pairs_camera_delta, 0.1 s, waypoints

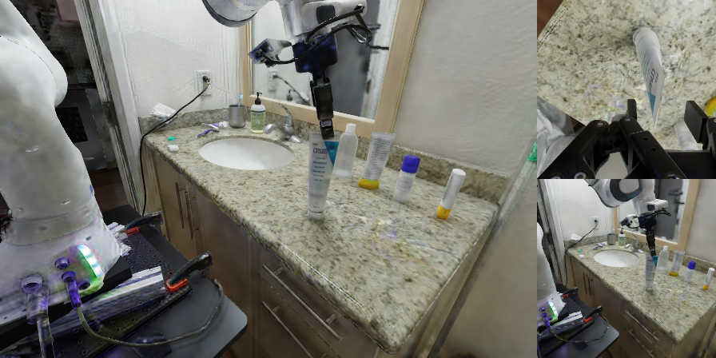R 115 -96 488, 24 89 40, 13 -43 89, 50. Camera 330, 2 -90 -44

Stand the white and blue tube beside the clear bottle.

position x=-3 y=+41 z=+20 rotation rx=+0.2 ry=+0.3 rz=+0.2 grip=+1
